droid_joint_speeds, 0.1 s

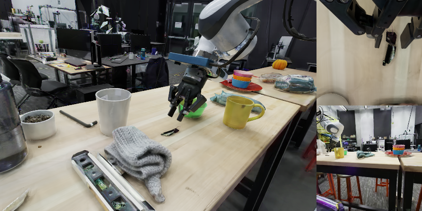R joints -2 -6 14 -132 42 121 71, 466 215 54, -8 56 -83, -99 -11 2, 35. Camera 118 571 295, 71 -58 -39, -60 -80 8

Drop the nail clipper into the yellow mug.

[0.00, 0.03, 0.01, -0.04, 0.02, 0.06, -0.04, 0.58]
